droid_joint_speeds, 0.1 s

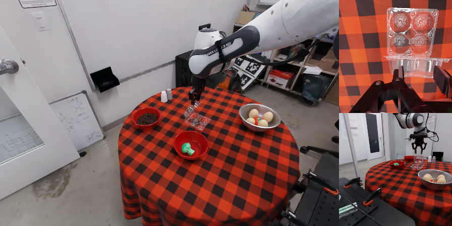R joints 2 42 -10 -85 9 132 -21, 740 -68 150, 10 2 -100, -19 98 0, 44. Camera 295 494 651, 59 -51 -63, -67 -74 -4

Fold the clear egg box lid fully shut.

[0.00, 0.30, 0.00, 0.44, 0.00, -0.14, 0.10, 0.47]
